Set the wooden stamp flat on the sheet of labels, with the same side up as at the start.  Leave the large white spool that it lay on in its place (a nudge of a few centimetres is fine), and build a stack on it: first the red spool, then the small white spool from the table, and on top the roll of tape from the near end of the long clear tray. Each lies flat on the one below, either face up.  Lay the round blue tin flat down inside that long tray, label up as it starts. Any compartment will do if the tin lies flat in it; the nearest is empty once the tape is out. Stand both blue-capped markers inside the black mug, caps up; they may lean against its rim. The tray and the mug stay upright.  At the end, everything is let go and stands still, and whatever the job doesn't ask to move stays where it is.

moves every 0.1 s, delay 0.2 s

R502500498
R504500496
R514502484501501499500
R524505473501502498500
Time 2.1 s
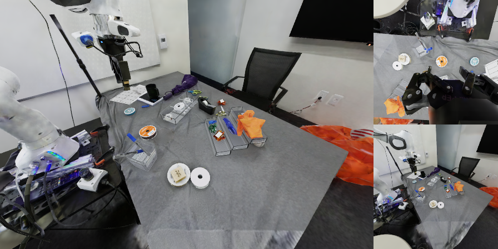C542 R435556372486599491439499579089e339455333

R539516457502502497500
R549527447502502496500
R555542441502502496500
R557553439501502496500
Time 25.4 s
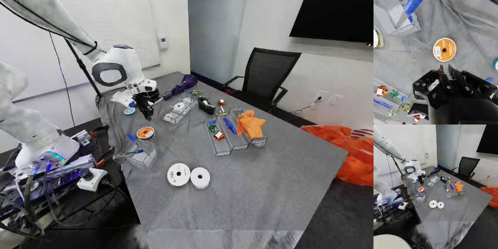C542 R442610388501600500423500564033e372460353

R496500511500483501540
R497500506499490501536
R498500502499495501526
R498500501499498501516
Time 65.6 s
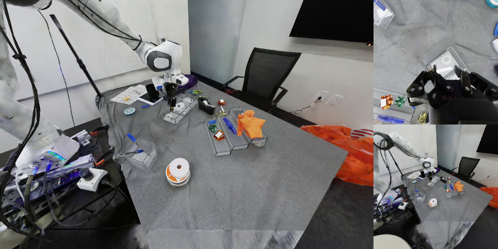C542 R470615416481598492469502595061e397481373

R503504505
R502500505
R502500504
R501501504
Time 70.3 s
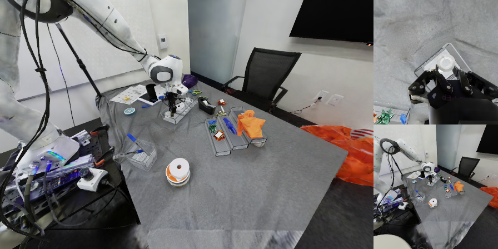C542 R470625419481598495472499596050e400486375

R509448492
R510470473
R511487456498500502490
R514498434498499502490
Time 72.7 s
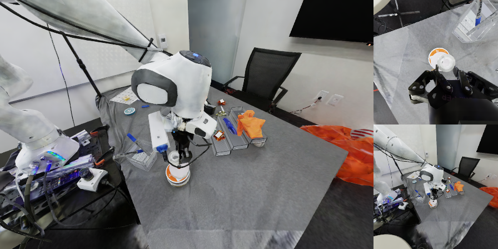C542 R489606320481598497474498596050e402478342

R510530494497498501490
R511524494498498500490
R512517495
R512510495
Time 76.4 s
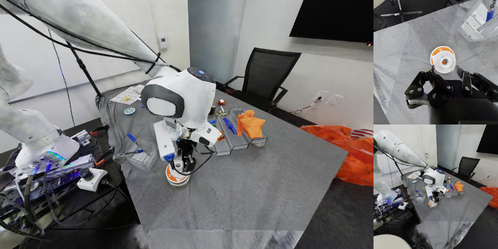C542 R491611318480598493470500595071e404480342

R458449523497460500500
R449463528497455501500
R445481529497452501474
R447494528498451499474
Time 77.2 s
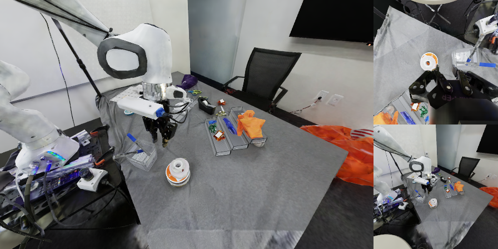C542 R468593329491595471409504540044e377461344

R452497528500449498500
R452496529500450499500
R452495530500450499500
R453494530499450499500
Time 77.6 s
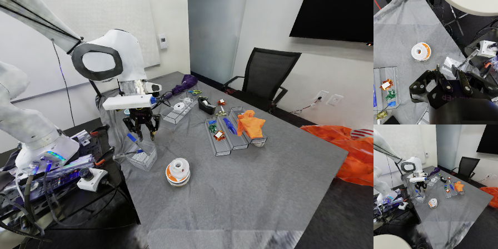C542 R454594335506594466401503490044e362456342

R453494531499449499500
R453494531500449499500
R457493529500453499500
R462493527500457499500
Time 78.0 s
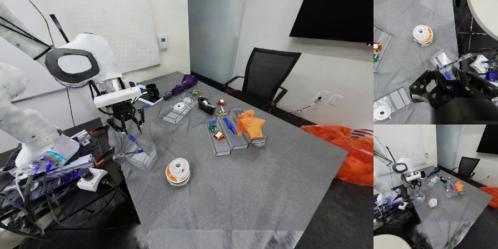C542 R439595342520593470419499442044e346454339

R474492522501469498500e453507476
R484493517503479498500e468508471
R494493513504488498500
R500495511504493499500
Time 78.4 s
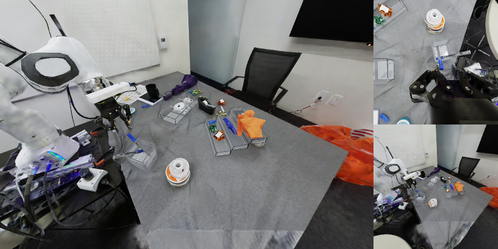C542 R429594347529592476443496418044e332455335

R501497508503496500500
R502498506502498500500
R502499504
R502499504
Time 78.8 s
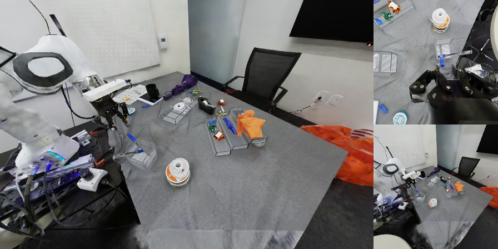C542 R428593349532593479447499415044e329456330

R503499503
R503498503
R503498502
R503498501
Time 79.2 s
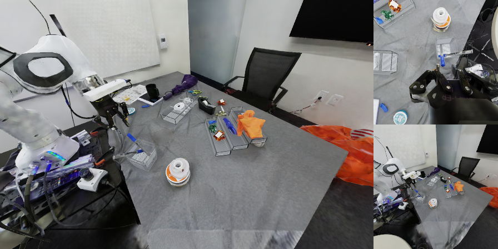C542 R428593349531593480448499415044e329457330

R503498501
R503499501
R502499501
hold
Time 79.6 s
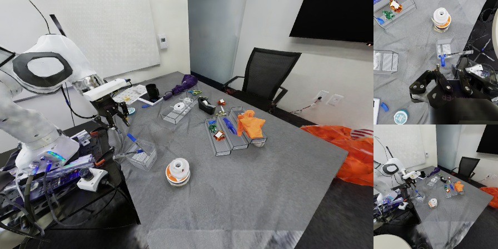C542 R429593349532593480448499414044e329457329

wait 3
R501503499
R502506497500502500500
R506516495
R509526492
R512534489
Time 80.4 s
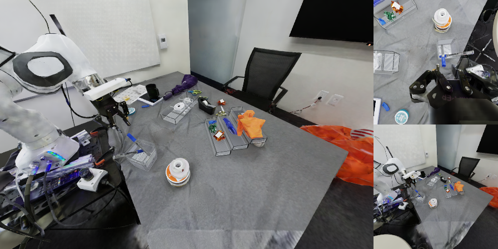C542 R429593350533593481449500414044e331456330

R512540489
R510535493500502502500
R508529496500502503500
R506519499
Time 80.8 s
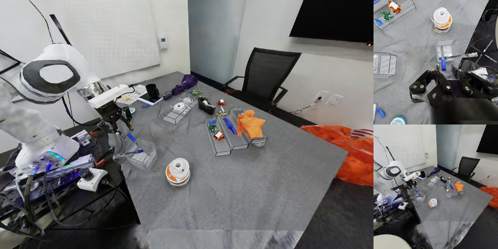C542 R432600347533592480448500414044e342455335

R505511500
R503506500
R501504500
R500503500
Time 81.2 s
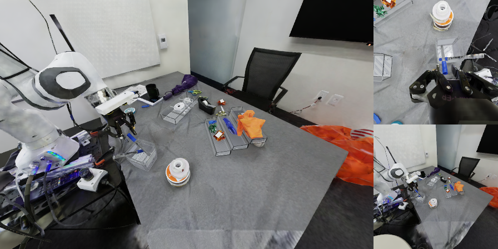C542 R433604346531593480448499415044e351454338

R499503500
R500503500501501499460
R500503500500501499460
R500502499500500500460
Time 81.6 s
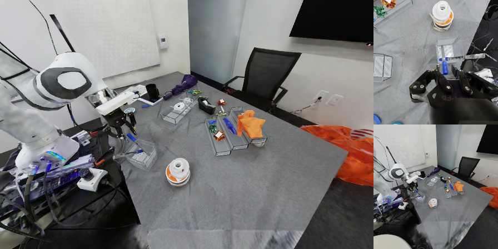C542 R433605346531593480447500415041e352455338

R501501500500500500470
R501500500500500500481
R500500500500500500484
R500499500500500500484
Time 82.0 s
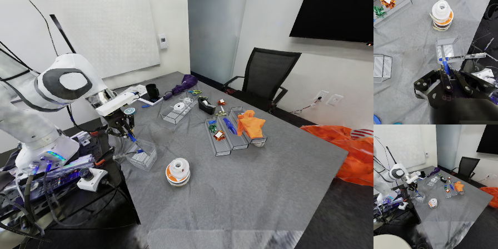C542 R433605346532593480447500415017e353455338

R500499500500500500484
R500495500
R500491500
R500472500
R500453500
R497433499
R490421500
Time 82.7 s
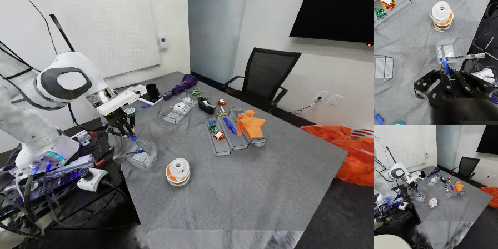C542 R436602346530593481446500416017e347455336

R483417502
R479419504502497500490
R476435513504497502490e425539440
R476449521504497504490e452533448
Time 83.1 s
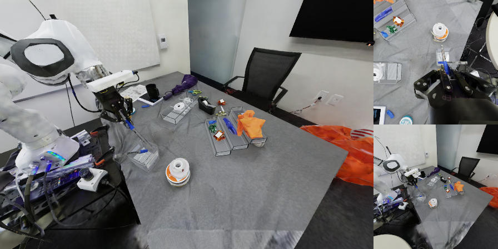C542 R439578345533592477445499417017e325458328

R476471543506496508490
R476488562507496511490
R477499579508496514490
R478503587507497515490
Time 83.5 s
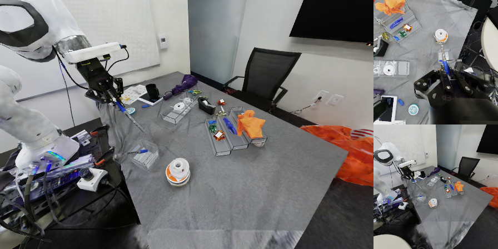C542 R435564354533593482446503416017e314464318

R479505591506499515490
R480505591505499516490
R481506591505500516490
R482505591504500516490
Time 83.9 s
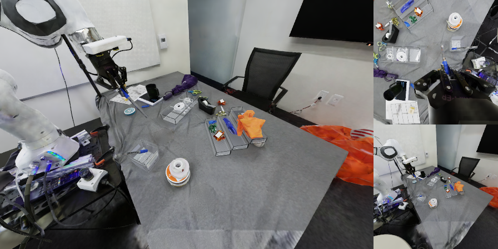C542 R431564380524597492449506414017e325460318

R482505591504500516490
R482505591504499516490
R482504591504499516490
R482504591504499515490
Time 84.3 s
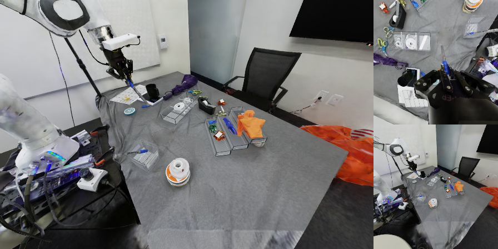C542 R427564407514599500449507414017e339456329

R481503591504499515490
R481503591504499515490
R480502592505498515490
R481501592505497515490
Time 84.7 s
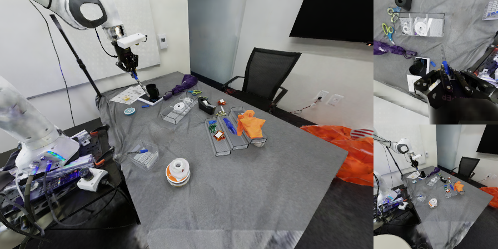C542 R424565434503600507448508415017e351455345

R481501592505496515490
R481501592505496515490
R481501587505496514490
R482500582505495513490
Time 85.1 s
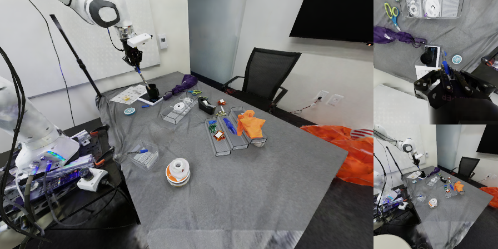C542 R421565461493599515446509416017e359458361

R484500561503495511490
R486498542502495509490
R487497523501496507490
R487495511500496506490
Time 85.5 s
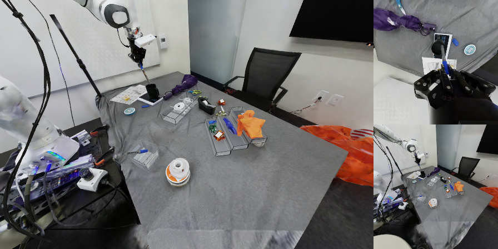C542 R420566481485597519446508416017e364463374

R486494505500496505490
R485494502500496505490
R485494501500496505490
R485495501500496505490
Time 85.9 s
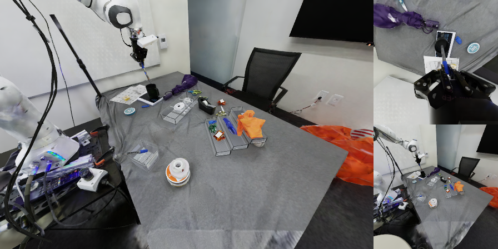C542 R420566484484597519446508416017e366465377

R488496501500497503490
R492497501500498502490
R496499500
hold
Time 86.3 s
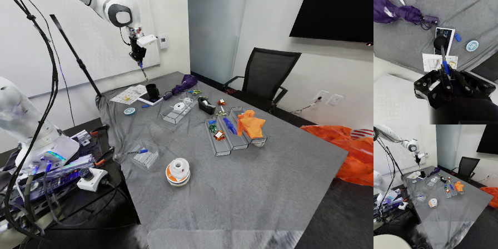C542 R417565484480596519448506415017e366465377

R501500498
R501500498
hold
hold
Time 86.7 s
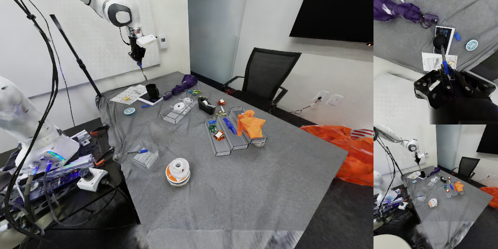C542 R416565484480596518449506414017e365465377

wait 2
R498501502500500498490
R498501505499500497490
R498509505499500497490
R500517504499501497490
R504530503499501497490
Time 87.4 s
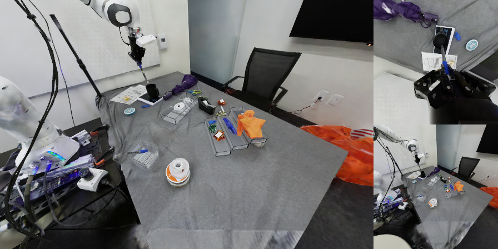C542 R415565485479596518450506414017e365466378

R506542502499502497490
R506549502499502497490
R504552502500501497490
R503549503501500497490
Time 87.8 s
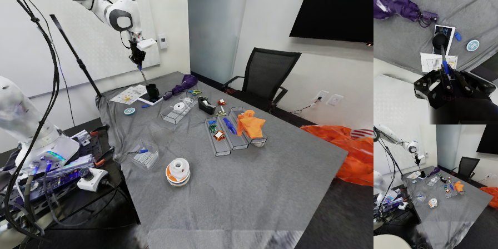C542 R415574485480597516449504414017e366467381

R501545504
R501532505
R501521505
R501510504
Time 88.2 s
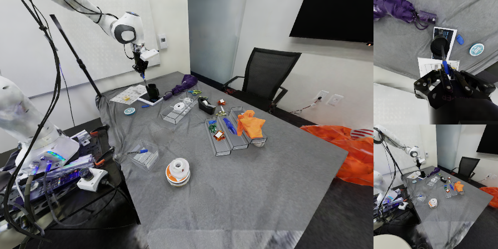C542 R415588484481597515449503414017e368471385

R501504504503501499490
R501502504503501499490
R501502503
R501502503
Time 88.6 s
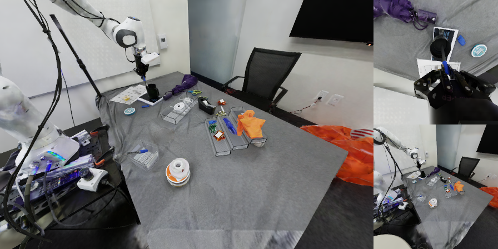C542 R415590485481597515449504414017e369472386

R501502503
R500502501
hold
hold
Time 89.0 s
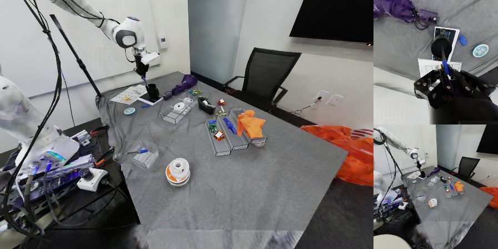C542 R416590486482597517449505414017e369472386

hold
hold
hold
R499498500
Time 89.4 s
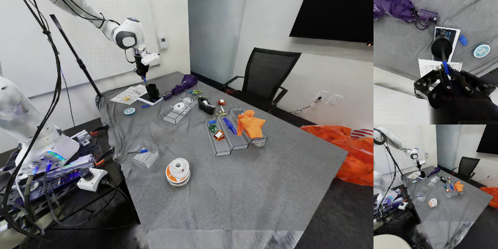C542 R416591486482597517449506414017e369472386

R499498500
hold
hold
hold
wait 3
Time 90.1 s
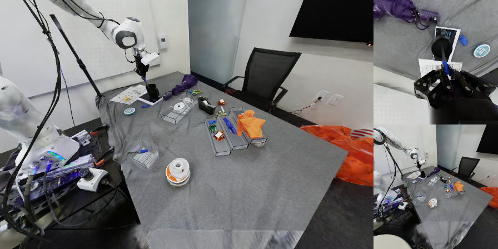C542 R416590486482597518449506414017e369472386

R500500499499500500522
R500500500499500500522
R500497500499500500522
R500494500499500500512
R500478499
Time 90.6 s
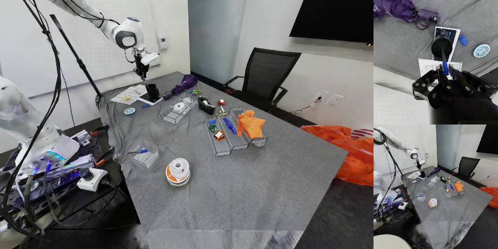C542 R416590486482597518449506414036e369471386

R499464499
R500448491497502500500
R503437484496504499500
R508438464491509498500
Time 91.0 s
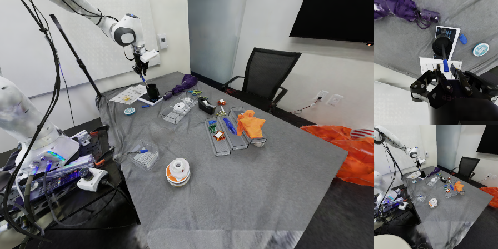C542 R415583486482596519449507414039e367469382

R510444446488514498500
R512462430485519497506
R511479419483522497506
R510493413482523497505
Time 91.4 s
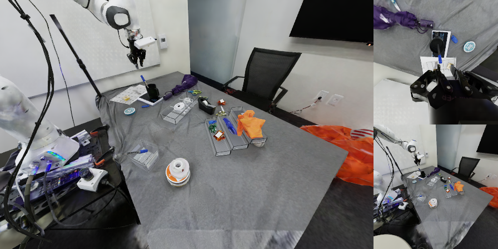C542 R418565475484598514440502420039e363463373

R509500412482523496500
R510501412482524496500
R510500413482524496500
R510498413482524496500
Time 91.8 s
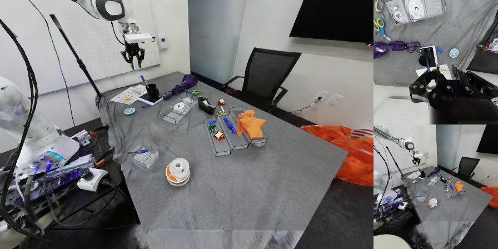C542 R421563451488599500424491435044e359458361

R511497414483524495500
R512497414483524495500
R512497414483524495500
R512496415483524495500
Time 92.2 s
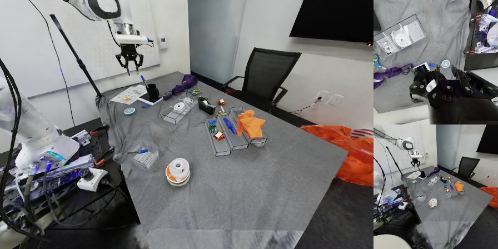C542 R423564426488598486411483457044e356456352

R512496415483524495500
R513495416482524495500
R513495416482524494500
R514496416482524494500
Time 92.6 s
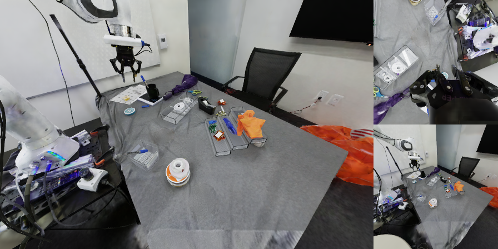C542 R426564401486595474404480481044e353455345

R514497417482524494500
R514506416482524494500
R514514416482524494500
R514530416481524495500
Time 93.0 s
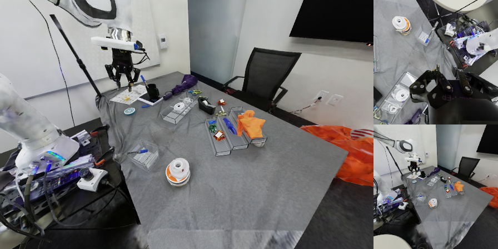C542 R428565377481591462402482506044e352454340

R514543416481524495500
R517554418481523495500
R520561419481523495500
R521558427482521495500
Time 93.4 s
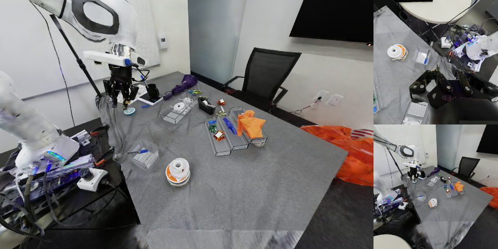C542 R429575352473585454406487532044e356455341

R521552433482518495500
R520536452485513496500
R519522468489508496500
R520508482492504496500
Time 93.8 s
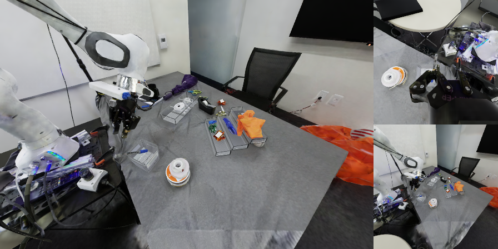C542 R430592332464579450414493551044e366457347

R520500490494502496500
R519497492494501496500
R517496492495500496500
R516497492495500496500
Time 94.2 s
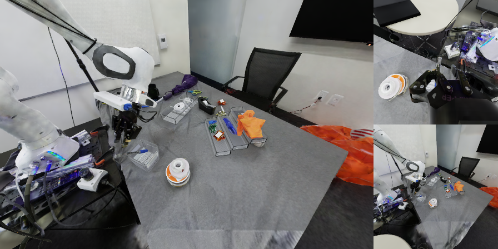C542 R431595330462577449416495554044e371459350

R515497492495500496500
R513498493496501497500
R509499495497500498500
R505500497
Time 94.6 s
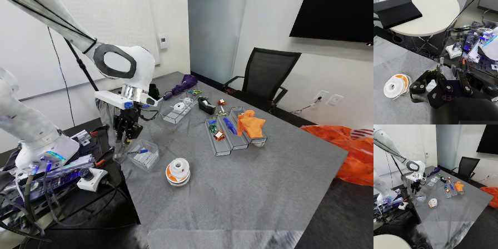C542 R434594329464577447416498554044e372459350

R502501499
hold
hold
hold
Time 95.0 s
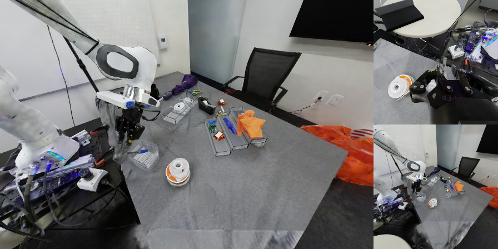C542 R435594327465576445416500554044e373460351

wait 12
R495501500500501501500
R492504500499501501500
R488512494
R486519489
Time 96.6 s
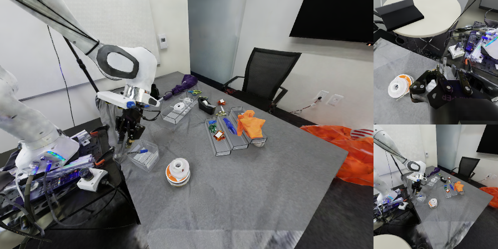C542 R435594328465576445416500554044e373460351

R486525483
R486528480
R490524482
R494518486
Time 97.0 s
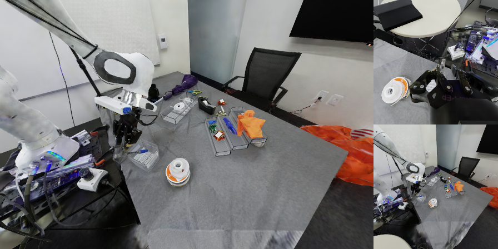C542 R431599325465576445416500554044e374460351

R498511491
R501507494
R501505495
R501504496
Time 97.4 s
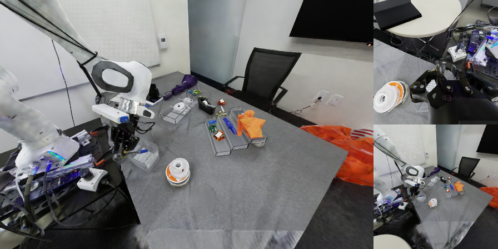C542 R429603322464576445416500554044e375461351

R501504495
R501504495
R501504496499500501460
R501503498499500501460
R501502500500500501460
